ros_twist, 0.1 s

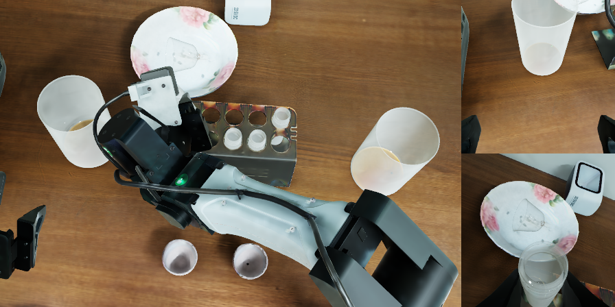R 375 58 156, 89 -2 -46, 13 -95 28, 28. L 193 269 196, 75 -17 -64, -22 -98 0, 86. Camera 4 3 856, 38 -4 -92, 1 -100 4

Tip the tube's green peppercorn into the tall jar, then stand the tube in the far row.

right_twist: {linear: {x: 0.001, y: -0.012, z: -0.006}, angular: {x: 0.35, y: 0.02, z: 0.01}}
right_gripper: {position: 0.024}
left_twist: {linear: {x: 0.000, y: 0.000, z: 0.000}, angular: {x: 0.00, y: 0.00, z: 0.00}}
left_gripper: {position: 0.087}
